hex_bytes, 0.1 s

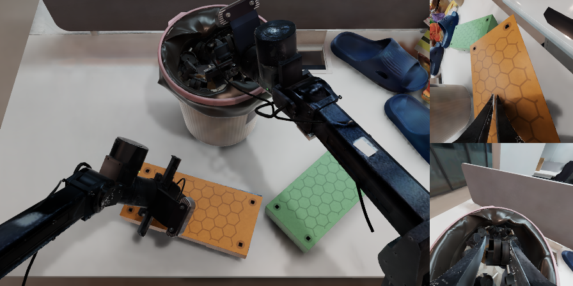R 16 548 504, -45 36 81, 87 -2 49, 34. L -73 756 244, 69 72 6, -44 49 -75, 0. Camera 855, -2 89 45, 100 2 0

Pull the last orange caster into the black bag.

8097FB7FD800800800241800800800800800800FFF
